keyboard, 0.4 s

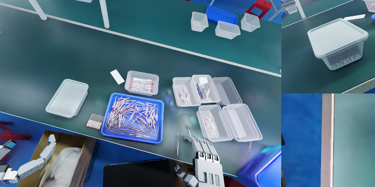R 277 618 -63, -8 100 6, -71 -2 -70, 117, tips -102 -41 148, -147 -179 139, -122 -201 135, -90 -213 135. L -413 525 8, -7 35 93, 100 -1 7, 107, tips -104 45 145, -136 173 142, -106 187 141, -75 199 139. Camera 631, 9 90 42, 100 -10 0

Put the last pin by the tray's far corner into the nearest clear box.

R> d1 r2 s5 L> z2
